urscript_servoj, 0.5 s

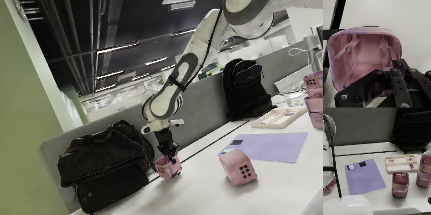R joints 18 53 22 -77 -22 129 -71, 619 421 96, 4 1 -100, -90 -43 -5, 4. Camera -83 600 399, 95 -30 -7, -31 -88 -36
servoj([0.3207, 0.9268, 0.3834, -1.3418, -0.3785, 2.2581, -1.2323])
rq_move(243)

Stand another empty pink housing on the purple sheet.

servoj([0.2503, 0.6469, 0.3539, -1.6981, -0.2957, 2.3471, -0.8307])
rq_move(255)
